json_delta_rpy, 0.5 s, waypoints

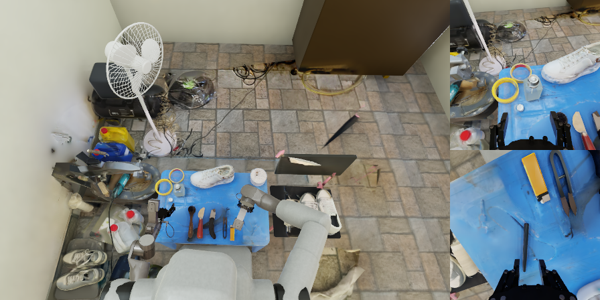R 377 -169 73, 0 -1 -100, 42 91 -1, 31. L 366 240 194, 81 -11 -58, -12 -99 1, 70. Camera 70 -48 1410, 45 -1 -89, 1 -100 1

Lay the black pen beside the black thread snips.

{"right": {"position": {"x": 6.0, "y": -11.0, "z": 1.5}, "rotation": {"roll": 0.1, "pitch": 0.0, "yaw": -1.7}, "grip": 0.44}}
